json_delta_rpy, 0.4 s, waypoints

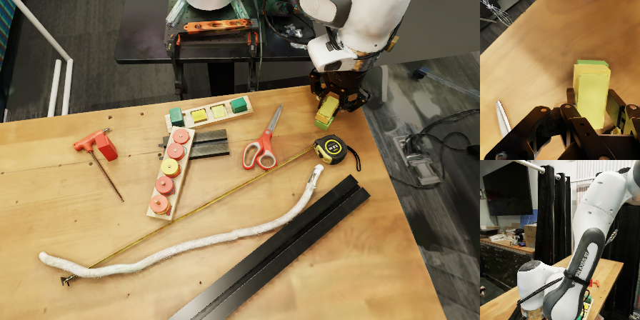R 420 312 43, -1 -1 -100, 53 85 -1, 32. Camera 864 103 642, -45 0 -89, -2 100 1

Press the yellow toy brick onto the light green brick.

{"arm": {"position": {"x": 2.5, "y": 3.0, "z": -7.1}, "rotation": {"roll": 0.3, "pitch": -1.2, "yaw": -0.3}, "grip": 0.00}}
